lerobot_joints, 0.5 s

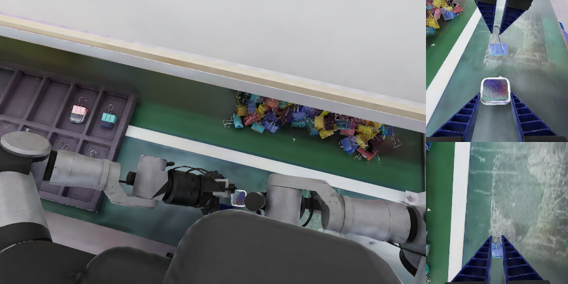R joints -61 -43 80 -123 -43 97 88, 269 -152 64, 21 -28 -94, -97 -15 -18, 18. L joints -45 55 -88 -107 -151 -4 -103, 248 -10 41, 14 -81 -57, -99 -17 0, 50. Camera 130 26 876, 31 8 -95, 25 -97 0
{"right_j1.pos": -60.8, "right_j2.pos": -43.3, "right_j3.pos": 80.0, "right_j4.pos": -122.8, "right_j5.pos": -42.9, "right_j6.pos": 97.0, "right_j7.pos": 87.9, "right_grip.pos": 17, "left_j1.pos": -45.4, "left_j2.pos": 55.2, "left_j3.pos": -88.1, "left_j4.pos": -107.4, "left_j5.pos": -150.9, "left_j6.pos": -4.3, "left_j7.pos": -102.7, "left_grip.pos": 48}

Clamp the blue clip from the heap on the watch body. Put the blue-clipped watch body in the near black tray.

{"right_j1.pos": -55.0, "right_j2.pos": -53.0, "right_j3.pos": 77.6, "right_j4.pos": -122.4, "right_j5.pos": -43.3, "right_j6.pos": 79.6, "right_j7.pos": 82.6, "right_grip.pos": 0, "left_j1.pos": -44.0, "left_j2.pos": 49.9, "left_j3.pos": -86.3, "left_j4.pos": -104.4, "left_j5.pos": -151.2, "left_j6.pos": -7.0, "left_j7.pos": -101.8, "left_grip.pos": 8}
